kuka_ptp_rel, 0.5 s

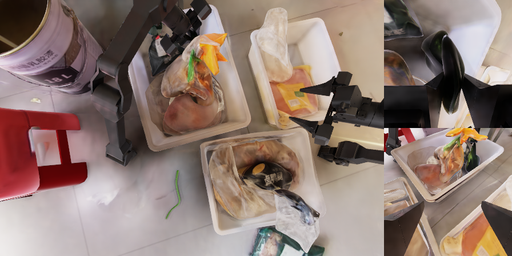R joints 0 71 75 -44 0 -1, 152 -128 287, 32 69 -65, 91 -41 1, 86. L joints 20 123 124 -66 21 -65, 423 167 187, 18 -49 -85, 50 -70 51, 19. Camera 38 197 723, 11 -4 -99, 0 -100 4

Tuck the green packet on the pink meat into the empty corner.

L: PTP_REL {A1 0.17, A2 -0.47, A3 -1.67, A4 1.44, A5 0.55, A6 3.82}
L: GRIP(58.3)
